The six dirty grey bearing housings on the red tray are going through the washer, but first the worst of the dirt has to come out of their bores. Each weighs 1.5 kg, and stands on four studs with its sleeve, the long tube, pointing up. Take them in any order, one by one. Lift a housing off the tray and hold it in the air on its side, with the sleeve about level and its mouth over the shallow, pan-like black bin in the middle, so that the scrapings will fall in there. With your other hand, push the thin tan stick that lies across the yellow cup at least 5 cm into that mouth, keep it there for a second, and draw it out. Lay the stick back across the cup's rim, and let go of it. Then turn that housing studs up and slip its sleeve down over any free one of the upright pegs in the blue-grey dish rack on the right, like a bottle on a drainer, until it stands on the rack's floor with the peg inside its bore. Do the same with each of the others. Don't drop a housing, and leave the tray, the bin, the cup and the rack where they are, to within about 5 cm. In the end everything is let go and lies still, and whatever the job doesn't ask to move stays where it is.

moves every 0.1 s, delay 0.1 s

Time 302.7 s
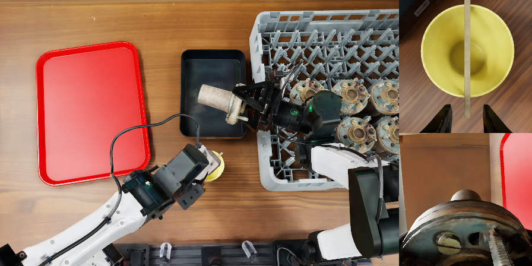C572 R519674326405502531501600497093 L498706287532591527566499425028

L498505498
L498504498
L498504499
L498504499
L498503498
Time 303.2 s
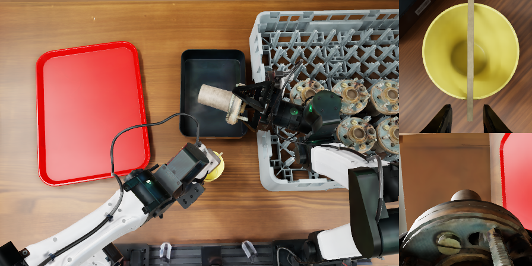C572 R519674326405502531501600497093 L497706287531591527567499426028

L498503498
L498502498
L499502498
hold
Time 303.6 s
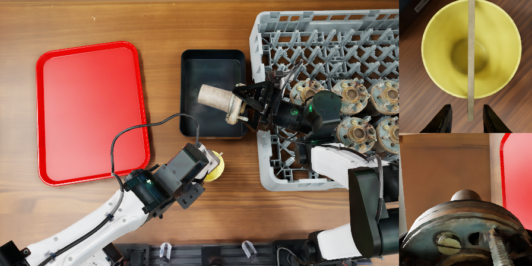C572 R519674326405502531501600497093 L497707287530591527567499426028

hold
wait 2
L500500500500500500473
L500500500500500500473
L500500500500500500492
